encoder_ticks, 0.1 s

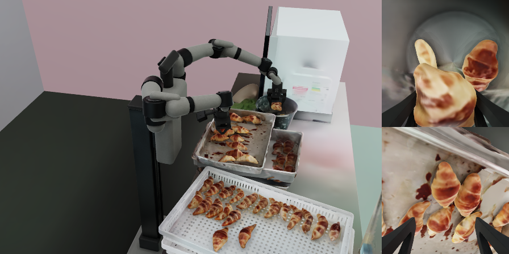R joints -96 68 -76 -120 -16 -65 -48, 309 -74 337, -3 29 -96, -36 89 29, 65. L joints -83 56 -87 -60 20 -9 -65, 527 385 215, 10 -16 -98, -100 -3 -9, 53. Torso joints 707. Base. Camera 563 -1493 1318, -22 79 -56, 96 27 0
950,2817,1184,681,1862,1307,1497,65,1102,2682,1059,1361,2277,1940,1305,53,707,0,0,2048

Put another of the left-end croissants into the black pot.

959,2815,1194,667,1839,1307,1514,66,1106,2680,1058,1361,2276,1940,1311,52,707,0,0,2048
